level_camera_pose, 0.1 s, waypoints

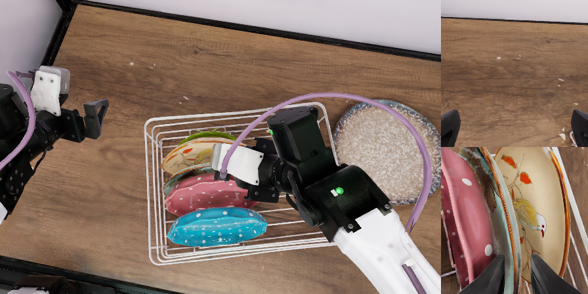R 30 571 152, -55 77 31, 18 -26 95, 20. L -273 569 285, 29 55 78, 96 -11 -27, 88. Camera 758, 0 95 31, 100 0 0
R508643288445577531518474595020 L432642321529555578596489473088

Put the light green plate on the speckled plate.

R508645288446578531519476595019 L432642321528555579596489474088
